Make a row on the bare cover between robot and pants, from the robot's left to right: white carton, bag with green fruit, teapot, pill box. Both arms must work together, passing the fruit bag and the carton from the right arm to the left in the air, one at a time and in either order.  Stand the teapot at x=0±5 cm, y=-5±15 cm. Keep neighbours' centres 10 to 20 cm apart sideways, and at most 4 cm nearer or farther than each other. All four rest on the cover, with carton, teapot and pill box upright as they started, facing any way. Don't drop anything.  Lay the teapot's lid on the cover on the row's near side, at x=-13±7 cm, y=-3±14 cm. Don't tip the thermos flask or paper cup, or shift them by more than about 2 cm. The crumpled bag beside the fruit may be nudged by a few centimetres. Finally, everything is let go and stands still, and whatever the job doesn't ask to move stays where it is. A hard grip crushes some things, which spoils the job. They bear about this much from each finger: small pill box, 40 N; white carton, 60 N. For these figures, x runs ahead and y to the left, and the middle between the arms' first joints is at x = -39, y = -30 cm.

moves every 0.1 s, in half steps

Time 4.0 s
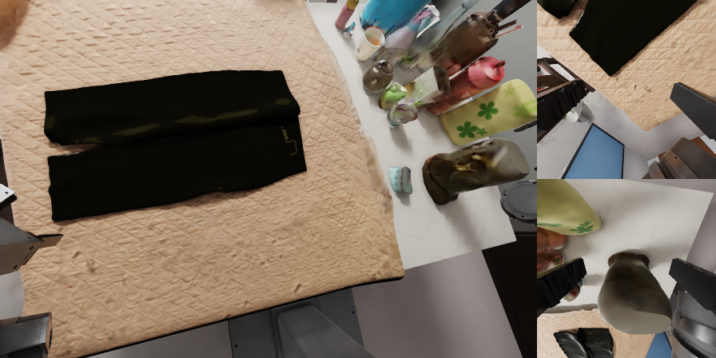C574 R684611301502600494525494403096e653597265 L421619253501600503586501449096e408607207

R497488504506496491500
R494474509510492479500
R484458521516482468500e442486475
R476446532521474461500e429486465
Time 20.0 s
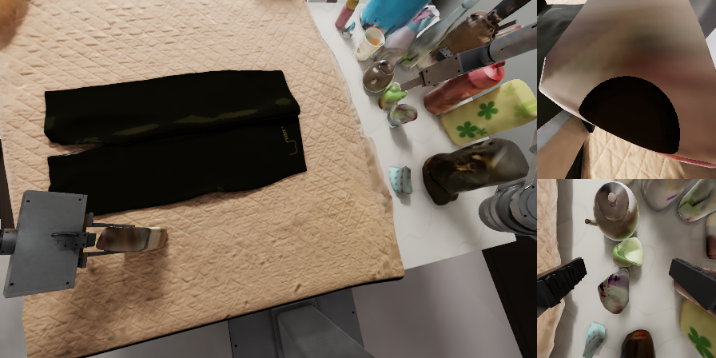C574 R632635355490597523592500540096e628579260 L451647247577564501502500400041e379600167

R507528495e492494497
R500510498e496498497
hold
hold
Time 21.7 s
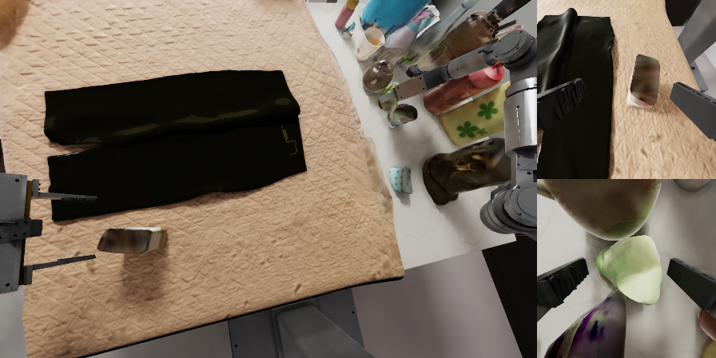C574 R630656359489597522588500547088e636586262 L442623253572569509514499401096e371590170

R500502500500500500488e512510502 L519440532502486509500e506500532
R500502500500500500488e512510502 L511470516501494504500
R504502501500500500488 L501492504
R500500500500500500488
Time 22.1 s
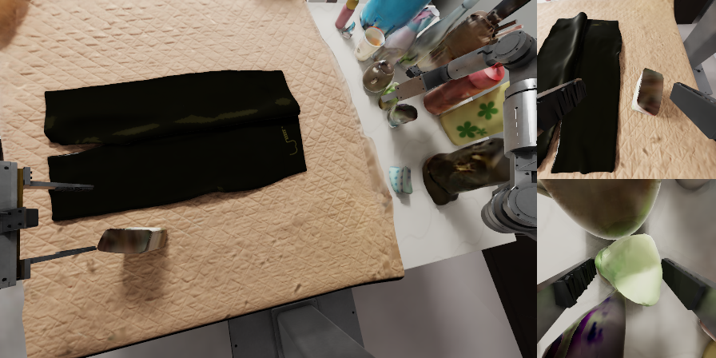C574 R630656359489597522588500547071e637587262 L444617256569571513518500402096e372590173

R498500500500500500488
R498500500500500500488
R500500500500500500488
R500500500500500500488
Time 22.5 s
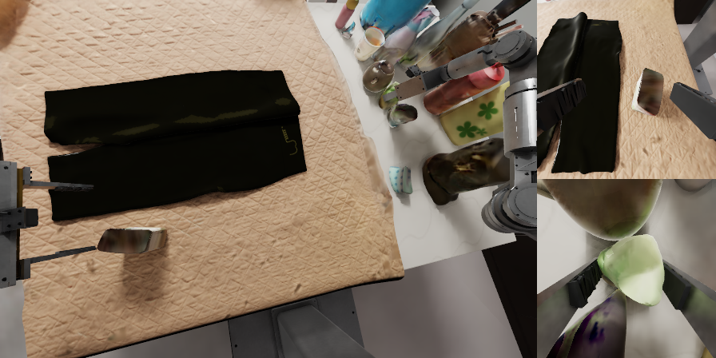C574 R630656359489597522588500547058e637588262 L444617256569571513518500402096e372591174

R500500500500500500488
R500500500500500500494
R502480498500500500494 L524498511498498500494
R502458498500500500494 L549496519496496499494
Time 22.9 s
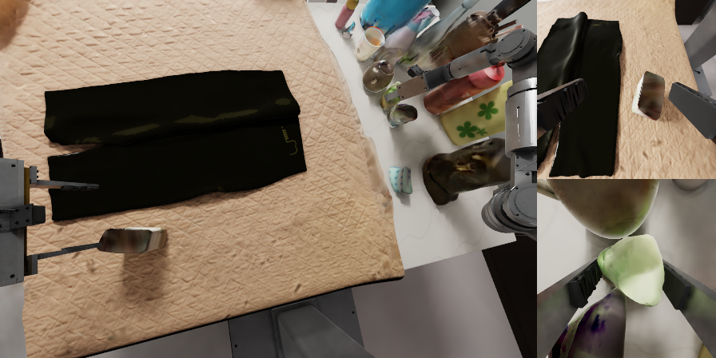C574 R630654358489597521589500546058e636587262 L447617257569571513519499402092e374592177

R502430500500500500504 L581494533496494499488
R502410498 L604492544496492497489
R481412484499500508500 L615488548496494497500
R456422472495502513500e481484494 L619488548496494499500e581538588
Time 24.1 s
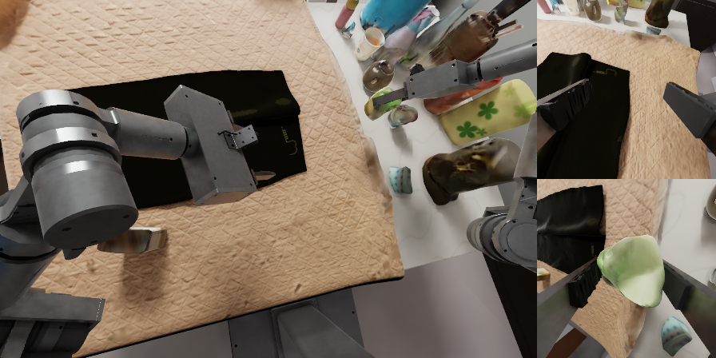C574 R591624328452587510584543533058e620583245 L520611288569571517536487408080e426602223

R415492421486508530500 L622488547494492499500
R417492420486508532500e490532433 L620488546496492499500
R422492425488508530500e498540435 L616488546496494499500
R431498430489508526500 L610490543494494499500
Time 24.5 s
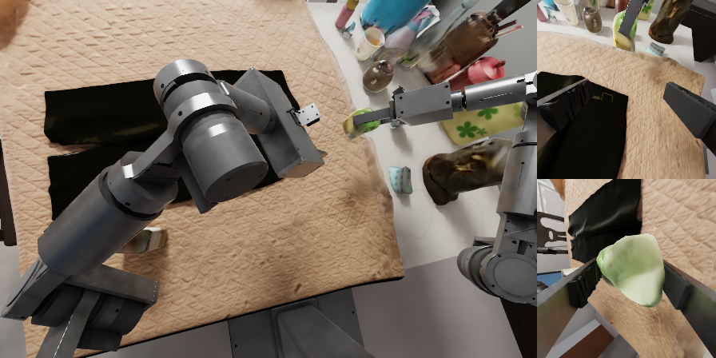C574 R574621312433574506573564523058e617588232 L545610298568571518541483411080e446597232

R447496447492506521500 L584492532496494499500
R464498463494502513500e508526469 L557494521
R483500483e510520488 L528496511
R499504496 L508498501
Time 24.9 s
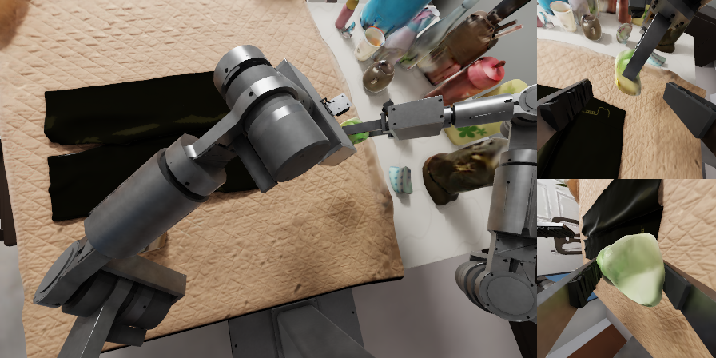C574 R568621306427569505568571519058e617591225 L555608302568571519543482412080e455593236

R500500500 Le507506495
hold
hold
hold
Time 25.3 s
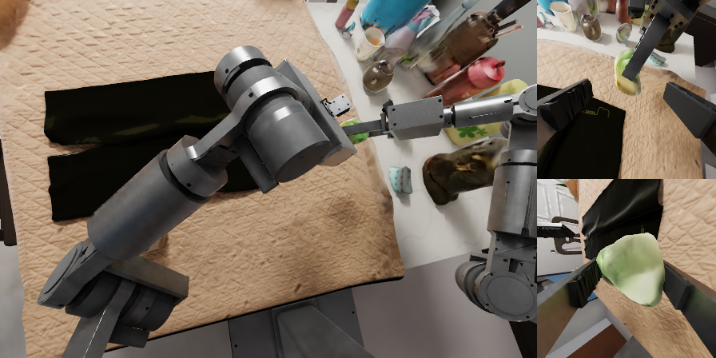C574 R568621306427569505568571519058e617591225 L555608302568571519543482411080e457593235

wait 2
L521518508
L540538514
L550552513
L554556514
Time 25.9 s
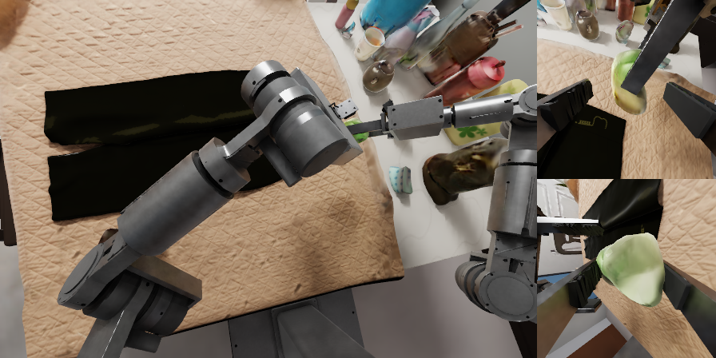C574 R568621306427569505568571519058e617591225 L563617305568571519543482412080e462593234

L547546511
L535536507
L520520504498500500494
L506506501498500500494
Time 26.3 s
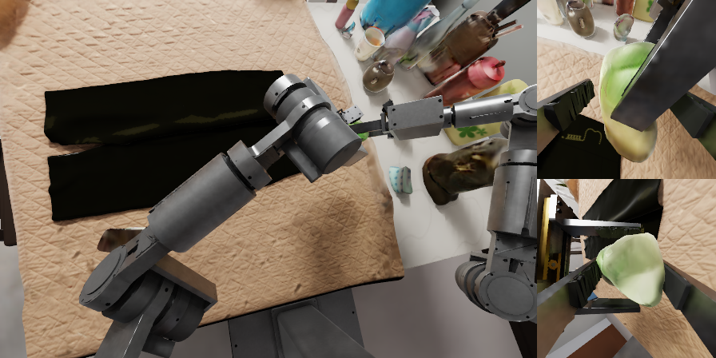C574 R568621306427569505568571519058e617591225 L570623306568571518543481412076e468593234

L502500500500500500488
L500500500502500500488
L500500500500500500488
L500500500500500500488
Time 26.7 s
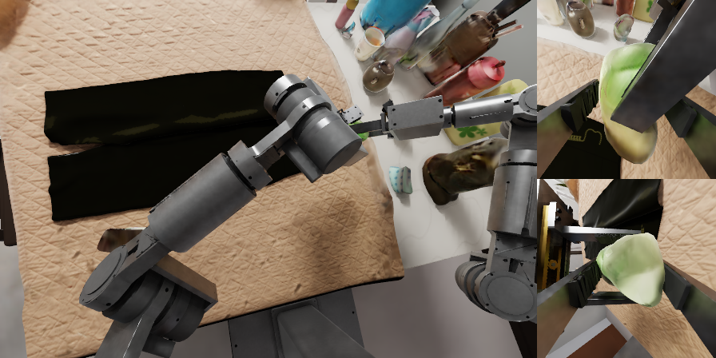C574 R568621306427569505568571519058e617591225 L570623307568571519543482412058e468593234

L500500500500500500488
L500500500500500500488
L500500500500500500488
L500500500500500500488
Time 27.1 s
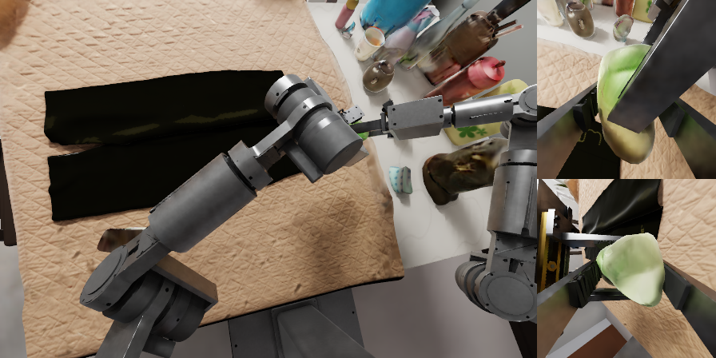C574 R568621306427569505568571519058e617591225 L570623306568571519543482412048e468593234

L500502500500500500488
L500502500500500500494
R500500500500500500519 L498500500500500500494
R500500500500500500519 L498500500500500500494
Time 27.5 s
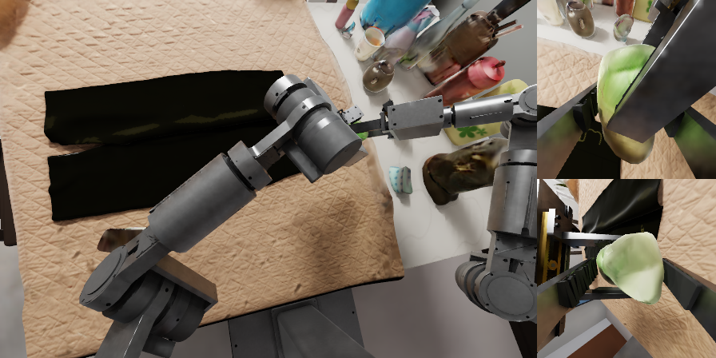C574 R568621306427569505568571519073e617591226 L570623306568571519543482412048e468593234

R502500500500500500507e522526504 L500500500500500500504
Re529534507
R522488500
R535466496
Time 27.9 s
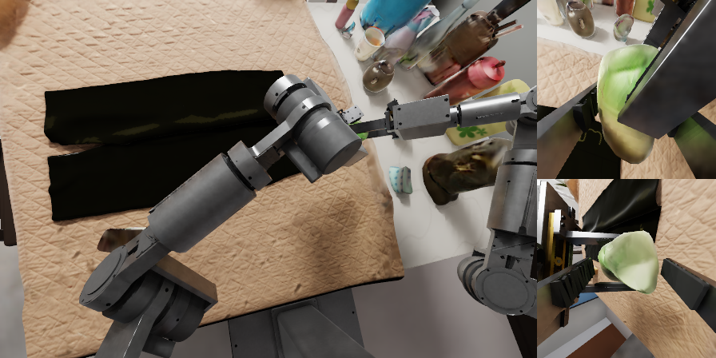C574 R571619305428569504568571519076e620594228 L570623306568571519543482412048e467593233

R560460519504510491520e537528533 L476500489
R580460541506518481520e546534547 L449500478
R575492567510528469506 L416510460498500510500
R559520586511536461500 L394518444497502518500
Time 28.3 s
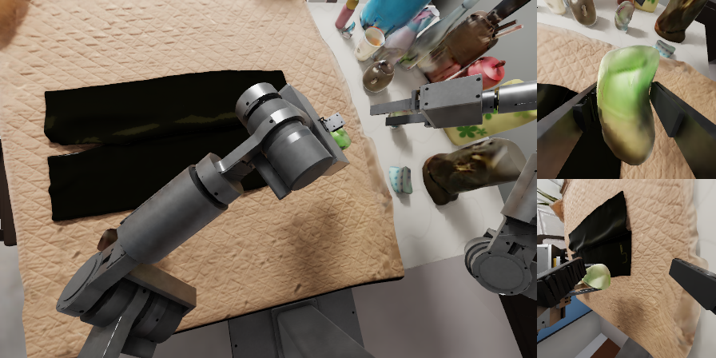C574 R586615317443580520582556508096e625597235 L556624300565574517543483412048e458598231

R553528587510536459500e534516539 L390526433495506528500
R553526587512536459500e536516545 L394532425493508535500
R557530590512536459500 L396530426493508537500
R553532587510536459500 L394530425493508537500
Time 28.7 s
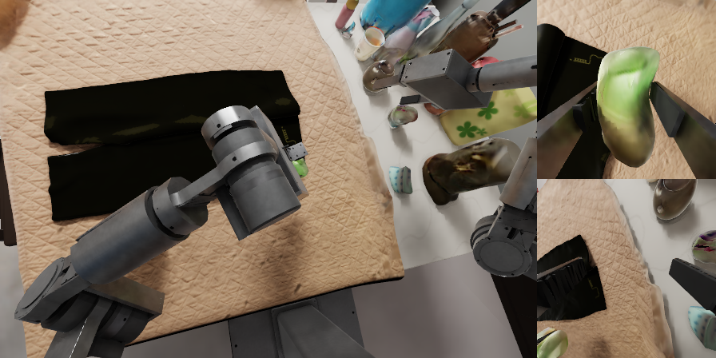C574 R599621337479590538595529486096e629596243 L533631283543590510542490410048e446600229

R551530587510536459500 L396530426493508535500e466512486
R553530589511536461500 L396532424493508535500e471516482
R551546587510532465500e527482562 L396532422493508537500
R548560582507528471500e533480565 L396532424495508538500
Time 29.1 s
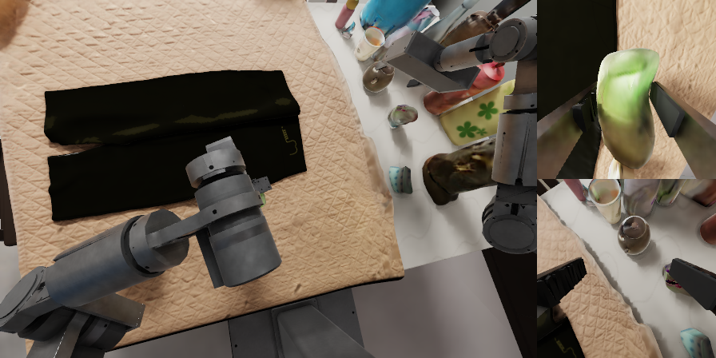C574 R609628356514588545593504463096e631591253 L510637267517599503538497408048e439602226

R538558558503516482500 L397542428496506534500
R522552533501506494500 L399552430495506530500
R514536513 L424564447495504515500
R510518502 L447576466e456536439
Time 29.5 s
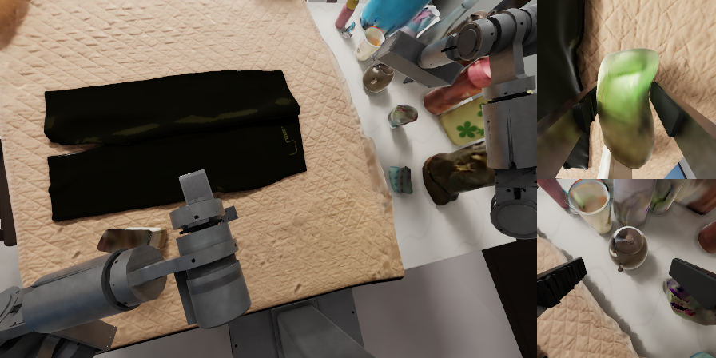C574 R613634362521586546591500459096e634589259 L492649254501600500535500406049e429607218

R506512499 L469560482e476530453
R506512499 L488540490
R506514499 L496518497
R504510499 L498506498
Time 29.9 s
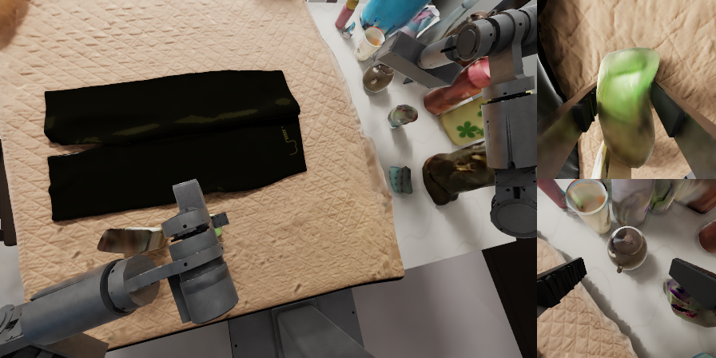C574 R613635362521587546591500459096e634589259 L489656253501600500535499406049e426610212

R502504498
hold
hold
hold
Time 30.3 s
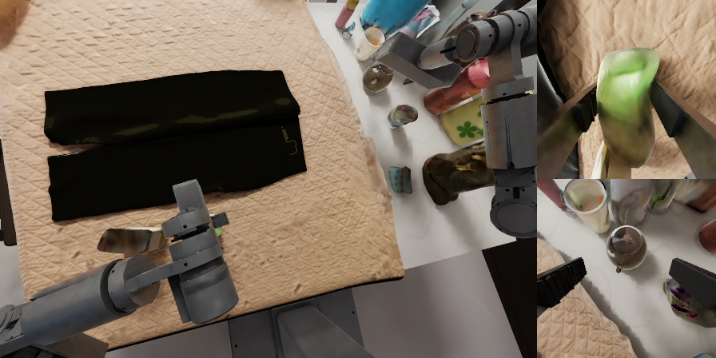C574 R613636362521587545591500458096e635590259 L489657253501600500535500406049e426610212

R506524513 L500498500500500502532
R510548524 L500498500500500502532
R513556527 L502498500500500500512
R513554529
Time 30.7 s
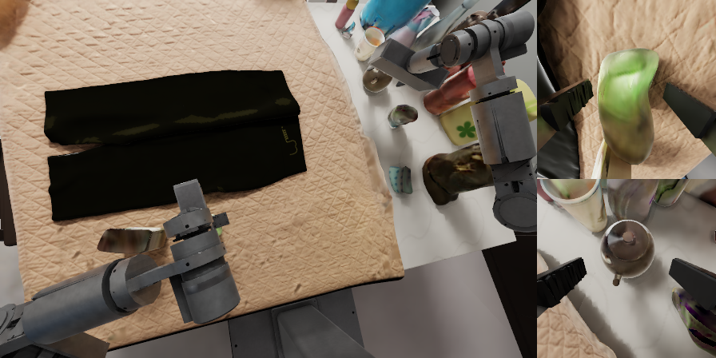C574 R615646367521586546591500458096e638590262 L489656252500600500535500406080e427610213

R515552527 L500472500
R515550527 L500444500
R512544525 L504420509502500500493e533490529
R510538520 L506404513502500500493e544484537
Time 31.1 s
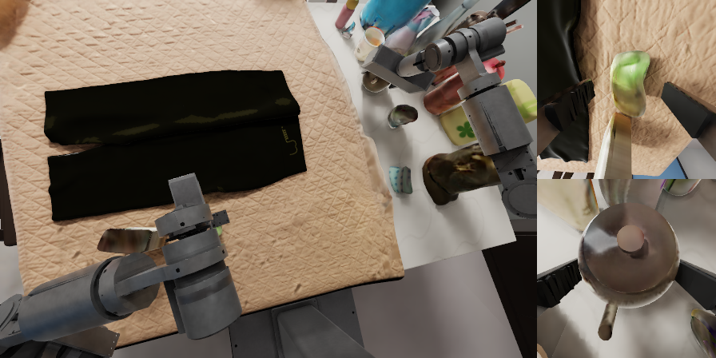C574 R618656372521587545591500458096e642587267 L489643253499600500535500406075e430608217

R508520512500500500493 L510418514500500498486
R503504505500500500493 L509438518500500498486
R500500502500500500486 L506468511500500500486
R500500500500500500486 L503490505500500500488
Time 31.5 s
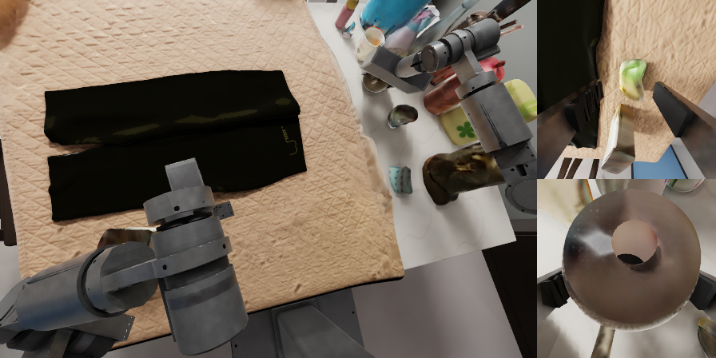C574 R618658373521587545591500458086e643586269 L490633256501600500535500406054e435605223

R500498500500500500486 L500498500500500500494
R500498502500500500493
R500500500500500500493
R500500500500500500493
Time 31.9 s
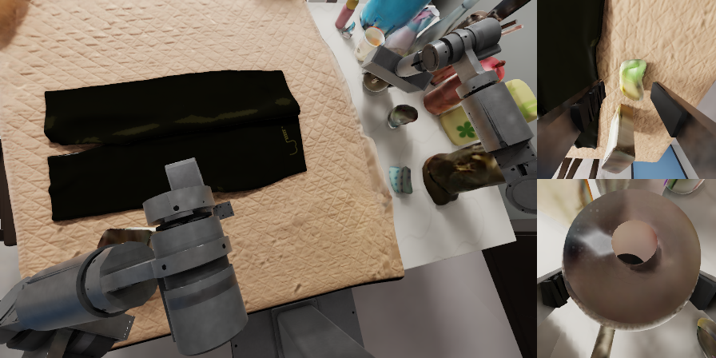C574 R618658373521587545591500458086e642586269 L490633256501600500535500406051e435605223

hold
hold
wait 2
R497474495
R491450492
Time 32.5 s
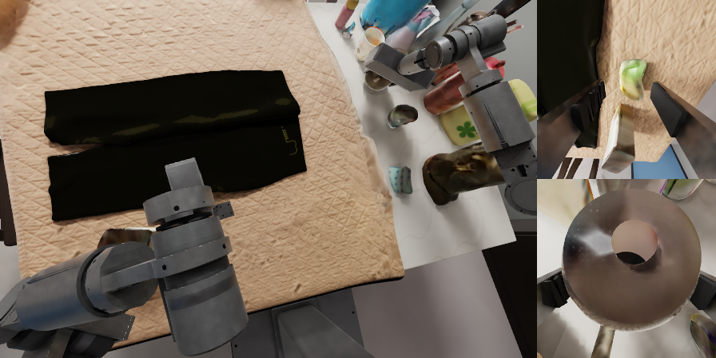C574 R618654373521587545591500458086e641586268 L490633256500600500535500406051e435605223

R475430479
R465414467
R440434442
R421460422
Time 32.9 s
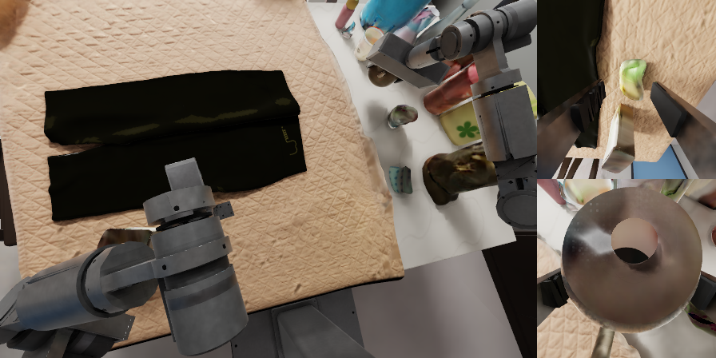C574 R608639363521587545591500458086e634587261 L490633256500600500535500406051e435605223

R413480411500490500490
R412490406500484500490
R415500401500474500490
R417502399500466500490
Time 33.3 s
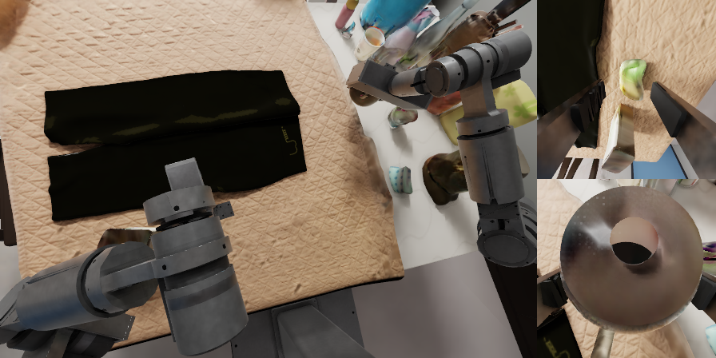C574 R590637343514586548596500472086e626592245 L490633256500600500535500406051e435605223

R420508396500464500490
R419510398500460502490
R422510396500458500490
R422510396500458500490e514538446
